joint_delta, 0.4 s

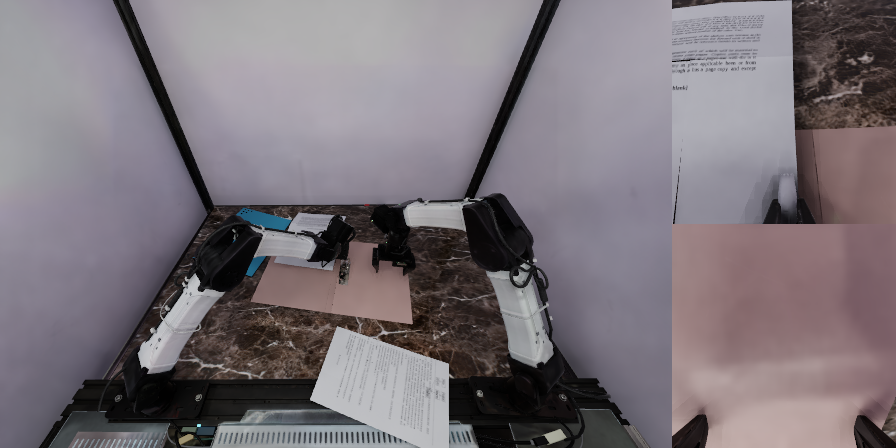R joints 35 128 96 -57 1 40, 364 -176 14, 1 0 -100, -14 -99 0, 85. L joints -48 140 103 -8 -28 -26, 466 5 25, 74 -13 -66, -17 -98 -1, 8. Camera -165 3 675, 76 0 -65, 0 -100 -1

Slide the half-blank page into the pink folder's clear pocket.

R502532493487498497501 L500500500483518504492
